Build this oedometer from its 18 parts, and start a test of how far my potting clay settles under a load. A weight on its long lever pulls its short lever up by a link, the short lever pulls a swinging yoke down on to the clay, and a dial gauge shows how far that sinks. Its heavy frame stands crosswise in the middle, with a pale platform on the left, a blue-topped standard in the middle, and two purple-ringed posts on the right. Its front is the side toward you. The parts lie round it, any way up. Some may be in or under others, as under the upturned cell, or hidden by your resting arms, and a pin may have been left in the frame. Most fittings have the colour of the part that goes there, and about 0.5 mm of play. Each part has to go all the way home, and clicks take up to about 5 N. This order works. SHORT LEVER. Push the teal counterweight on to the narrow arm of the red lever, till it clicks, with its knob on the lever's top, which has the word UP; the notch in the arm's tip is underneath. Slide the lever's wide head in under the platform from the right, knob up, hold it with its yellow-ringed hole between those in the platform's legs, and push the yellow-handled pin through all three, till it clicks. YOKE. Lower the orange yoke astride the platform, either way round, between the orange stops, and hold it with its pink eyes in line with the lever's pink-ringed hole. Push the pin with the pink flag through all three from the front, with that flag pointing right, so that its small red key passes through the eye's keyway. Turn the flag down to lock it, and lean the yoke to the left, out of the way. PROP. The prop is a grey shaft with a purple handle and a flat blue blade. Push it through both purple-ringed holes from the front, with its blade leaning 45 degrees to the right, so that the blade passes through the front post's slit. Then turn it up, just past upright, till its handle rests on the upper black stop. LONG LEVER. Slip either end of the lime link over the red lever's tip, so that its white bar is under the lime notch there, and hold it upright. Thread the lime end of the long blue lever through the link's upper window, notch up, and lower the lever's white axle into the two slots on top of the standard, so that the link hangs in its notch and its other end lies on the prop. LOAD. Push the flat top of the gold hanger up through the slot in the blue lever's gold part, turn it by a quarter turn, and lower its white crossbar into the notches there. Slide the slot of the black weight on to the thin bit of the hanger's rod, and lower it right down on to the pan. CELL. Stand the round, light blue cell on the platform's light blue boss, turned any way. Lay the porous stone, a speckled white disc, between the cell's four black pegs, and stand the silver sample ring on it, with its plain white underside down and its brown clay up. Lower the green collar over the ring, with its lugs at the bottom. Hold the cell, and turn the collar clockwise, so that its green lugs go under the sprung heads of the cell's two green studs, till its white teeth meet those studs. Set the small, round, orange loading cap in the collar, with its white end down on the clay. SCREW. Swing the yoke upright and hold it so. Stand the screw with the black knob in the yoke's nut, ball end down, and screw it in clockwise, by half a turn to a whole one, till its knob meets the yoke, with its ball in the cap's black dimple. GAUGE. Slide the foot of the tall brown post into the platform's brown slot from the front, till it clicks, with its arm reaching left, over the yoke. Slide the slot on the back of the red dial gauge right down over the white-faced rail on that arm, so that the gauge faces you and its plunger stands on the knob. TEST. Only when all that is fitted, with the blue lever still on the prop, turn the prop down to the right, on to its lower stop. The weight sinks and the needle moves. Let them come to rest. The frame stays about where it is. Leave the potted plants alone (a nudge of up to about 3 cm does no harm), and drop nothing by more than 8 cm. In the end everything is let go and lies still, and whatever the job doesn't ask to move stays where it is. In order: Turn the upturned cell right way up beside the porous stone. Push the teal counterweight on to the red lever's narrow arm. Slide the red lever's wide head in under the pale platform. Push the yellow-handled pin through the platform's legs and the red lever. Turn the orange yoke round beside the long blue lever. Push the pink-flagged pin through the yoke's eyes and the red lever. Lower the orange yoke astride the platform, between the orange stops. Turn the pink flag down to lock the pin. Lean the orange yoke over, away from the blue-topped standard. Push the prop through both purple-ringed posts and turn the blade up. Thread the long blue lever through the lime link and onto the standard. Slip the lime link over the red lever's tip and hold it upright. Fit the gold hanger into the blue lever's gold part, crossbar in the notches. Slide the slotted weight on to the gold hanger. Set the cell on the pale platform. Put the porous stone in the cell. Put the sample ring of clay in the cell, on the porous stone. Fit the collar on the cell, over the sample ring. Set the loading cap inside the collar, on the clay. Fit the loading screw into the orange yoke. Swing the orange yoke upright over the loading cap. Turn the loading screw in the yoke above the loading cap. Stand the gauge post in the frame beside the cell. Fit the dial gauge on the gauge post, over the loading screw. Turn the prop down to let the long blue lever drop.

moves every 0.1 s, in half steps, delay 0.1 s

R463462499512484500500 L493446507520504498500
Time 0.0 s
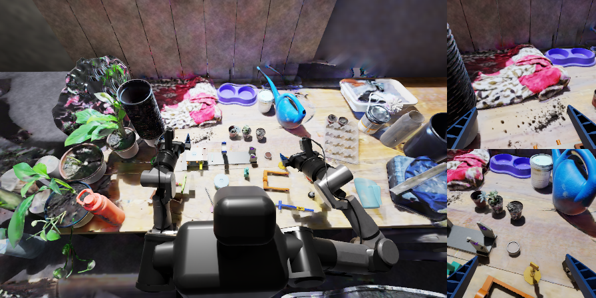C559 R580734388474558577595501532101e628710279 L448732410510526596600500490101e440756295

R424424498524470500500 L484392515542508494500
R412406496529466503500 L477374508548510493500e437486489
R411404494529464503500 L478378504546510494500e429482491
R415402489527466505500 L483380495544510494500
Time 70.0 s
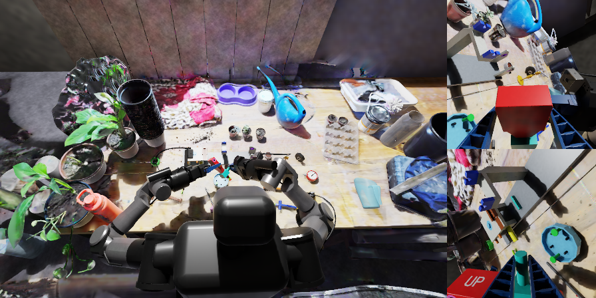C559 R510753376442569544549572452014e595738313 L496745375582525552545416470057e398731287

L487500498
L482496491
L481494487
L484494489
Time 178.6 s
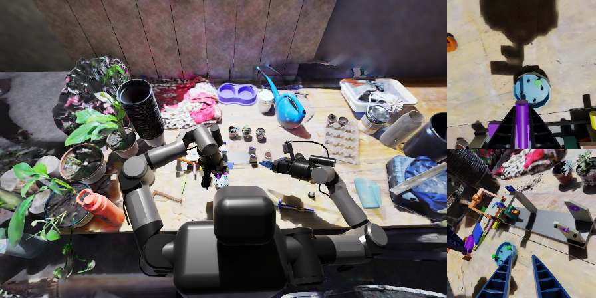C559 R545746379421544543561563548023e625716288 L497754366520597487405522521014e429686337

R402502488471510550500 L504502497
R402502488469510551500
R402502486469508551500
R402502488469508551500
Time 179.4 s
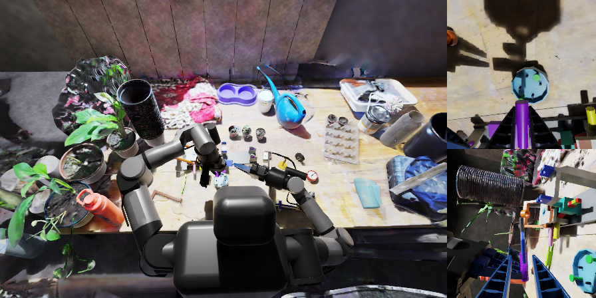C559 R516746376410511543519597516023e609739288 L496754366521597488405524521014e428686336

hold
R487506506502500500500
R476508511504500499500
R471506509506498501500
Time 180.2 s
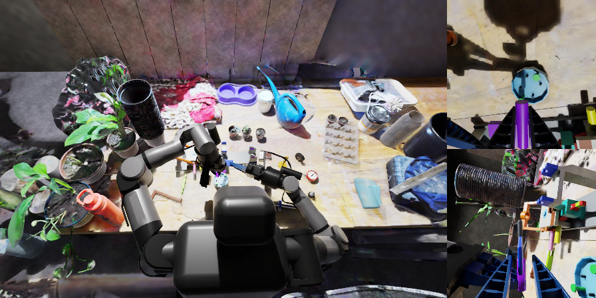C559 R511748378410509543519596519023e606742291 L496754366521597488405524521014e428686336

R487500506
R491500504
R491500504
R489500504
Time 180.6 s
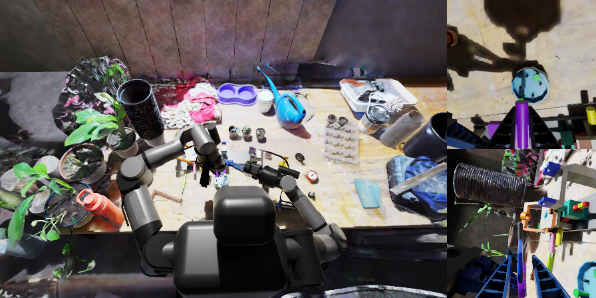C559 R508748379410509543519596519023e604742293 L496754366521597488405524521014e428686336

R491500504
R494500503500500500476
R498500502500500500476
R498500500502500500489
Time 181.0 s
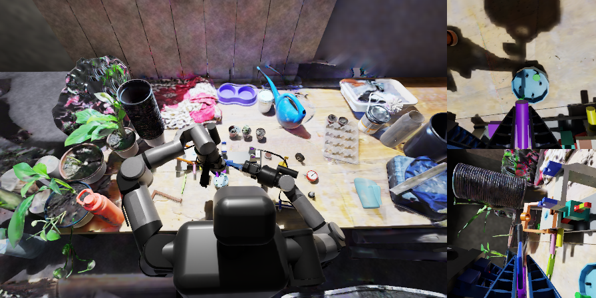C559 R507748380410509543519596519008e604742294 L496754366521597488405523521014e428686336

hold
R500500500500500498495
hold
hold
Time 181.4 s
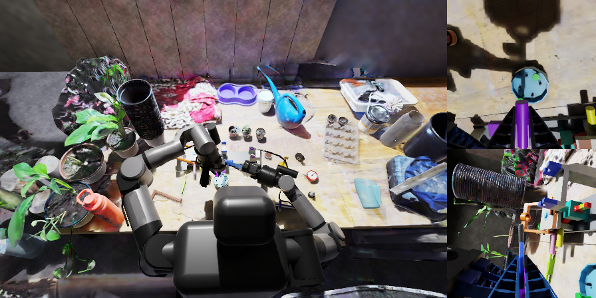C559 R507748380410510543519596519005e604742294 L496754367521597488405523521014e428686336

hold
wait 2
L500500500500500500514
L500500500500500500513
L500500500500500500510
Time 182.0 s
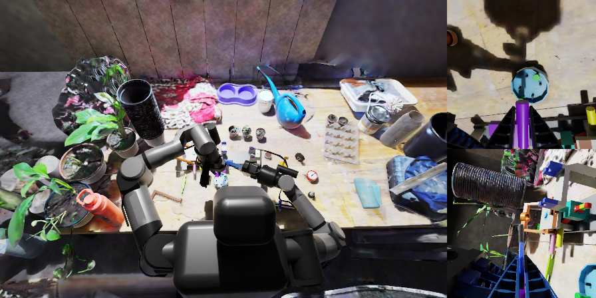C559 R507748380410510543520596519005e604742294 L496754366522597488405524521020e428686336

hold
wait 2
L496490503
L494482503
L491466506
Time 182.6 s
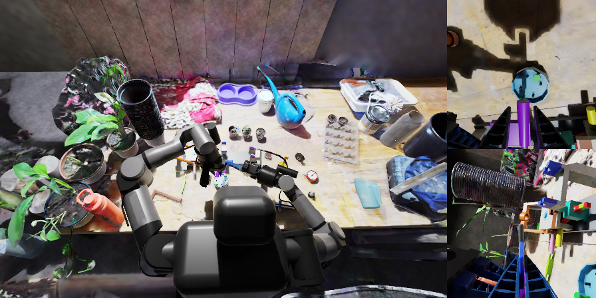C559 R507749380410510543520596519005e604742294 L496753366521597488405524521026e428686336

L487454508
L491468508
L497490505
hold
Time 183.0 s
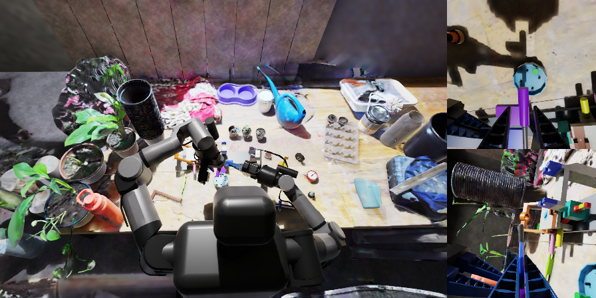C559 R507749380410510543520596519005e605741294 L495747367522597488405524521026e428683336

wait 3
R540516509493496483495 L499500494502524502500
R583534519486494466496 L502502487506550501500
R605538527486494458496 L508504486508558499500
R602538526486492458496 L506504487510558498500
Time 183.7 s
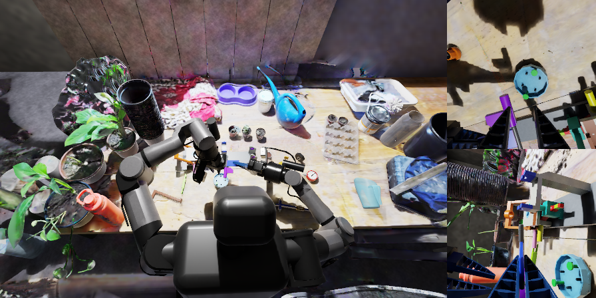C559 R518753382412527538534593513005e611734298 L495747366518597486413522544026e429683337

R603538528484492458496 L506506487508556499500
R600536526484494458496e510450543 L505506485506558499500
R601536528484494458496e500458545 L505504485506558497500
R601534528484492460495 L504502487506556497500
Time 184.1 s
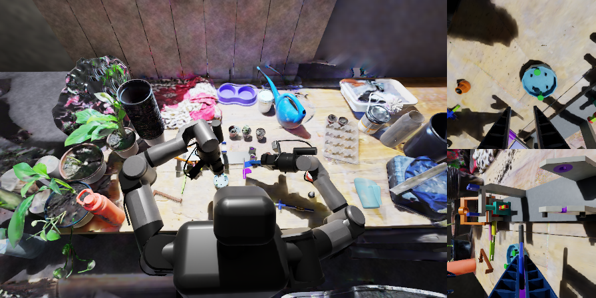C559 R539762386423557528560580504005e616721306 L496748363513598485442520579026e431684337

R559518520494496477495 L503504485506556499500
R514500510 L505504485508558497500
R500504498 L505502485506558497500
R502504498 L503502485506558497500
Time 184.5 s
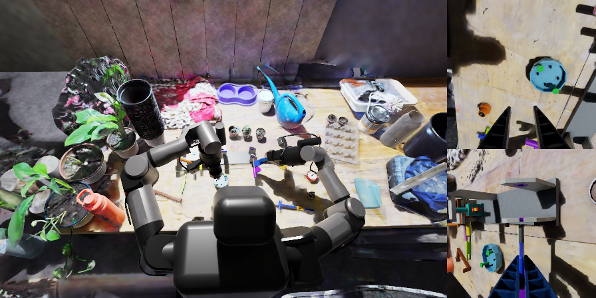C559 R549765390431568524570571502005e615716312 L496748361509599485481516597026e433685338

R502504498 L504504487506558497500e506488501
R502504498 L502504489506558497500e506486501
R502504498 L501502492506558499500
L501502492506558499500
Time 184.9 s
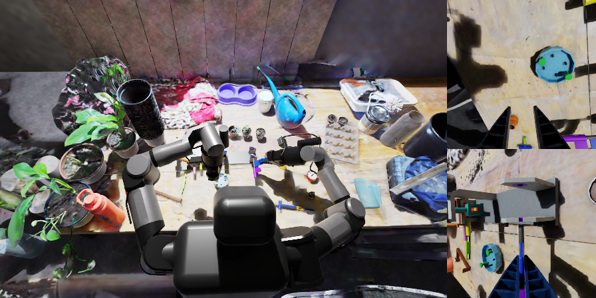C559 R549765390431568524570571502005e615716311 L497749358505599486525512596026e434684338

L502504489506558499500
L501504492506558497500
L501506492504558499511
L499508492504558499511e508486501
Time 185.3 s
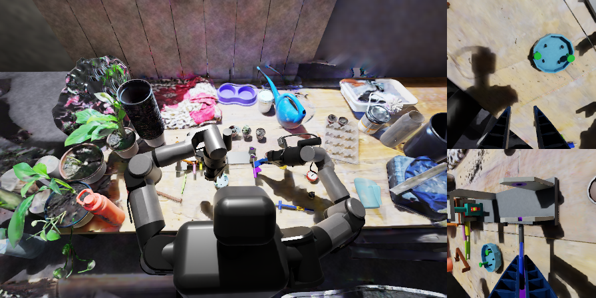C559 R549765389431568523571571502005e615716311 L497749357501599489565508576028e436684339

L499508494504558499505e508482499
L496506499507556503500
L496508501507558503500
L498510498505560503500
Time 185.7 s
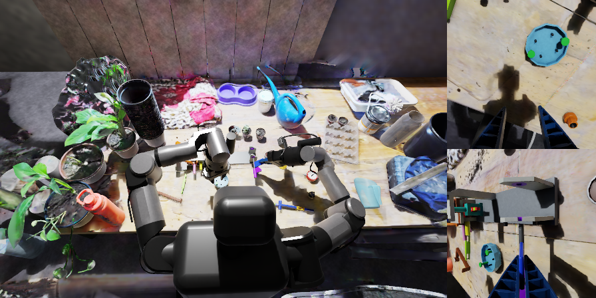C559 R549765389431568523571571502005e615716311 L496751356497600494591506541036e437682339

L496510501505558505500
L496512501503558506500
L494512503503558506500e510486500
L493512507505558507500e508482499
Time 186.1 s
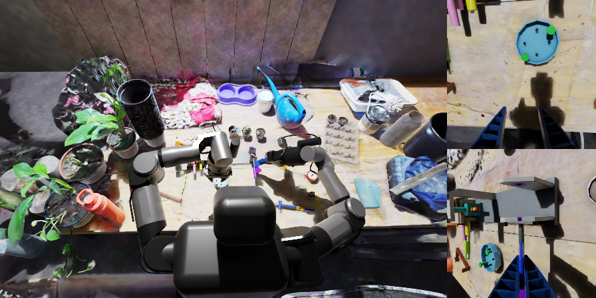C559 R549765389431568523571571502005e615716311 L495753357492600499600508498036e439682339

L492512512508556509500
L492514514506556509500
L494514513504558511500
L495512517506558513500
